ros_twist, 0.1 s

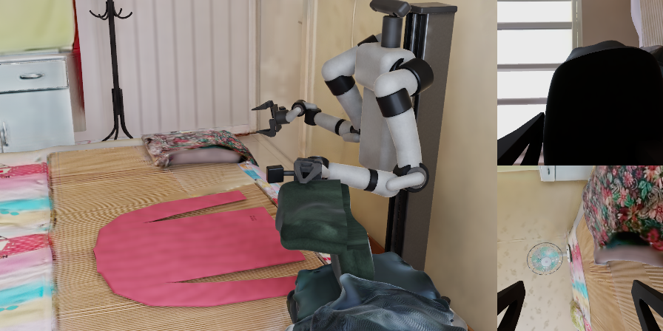R 201 -606 166, 79 -58 -21, -17 13 -98, 90. L 448 413 311, 54 84 -3, -2 -2 -100, 56. Camera 1014 1651 910, -30 -88 -36, -95 33 0

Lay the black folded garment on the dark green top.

right_twist: {linear: {x: -0.015, y: -0.011, z: 0.001}, angular: {x: -0.01, y: -0.01, z: -0.04}}
right_gripper: {position: 0.090}
left_twist: {linear: {x: -0.061, y: 0.032, z: -0.006}, angular: {x: 0.00, y: 0.02, z: 0.14}}
left_gripper: {position: 0.015}
